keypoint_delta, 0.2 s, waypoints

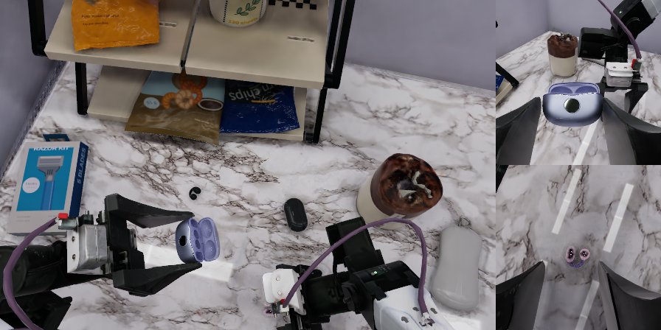R 56 738 46, -81 58 -12, -13 2 99, 58. L -82 549 120, 96 -16 21, 21 -2 -98, 63. Camera 777, 0 92 39, 100 0 0

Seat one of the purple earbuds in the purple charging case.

R498503498498502499501502509 L500500500492501540508500460
